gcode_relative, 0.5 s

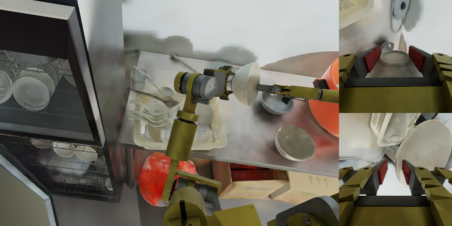R 564 -97 235, 47 85 -24, -49 47 74, 33. L 590 22 250, 38 -76 -53, 70 -15 70, 60. Camera 38 465 939, 53 -20 -82, -20 -97 10

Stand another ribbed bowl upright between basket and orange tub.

T1 G91 G1 X6.2 Y10.7 Z-1.9 A0.0 B0.2 C0.1 S0.0
T2 G91 G1 X0.3 Y0.6 Z0.7 A-0.4 B0.3 C0.1 S20.0
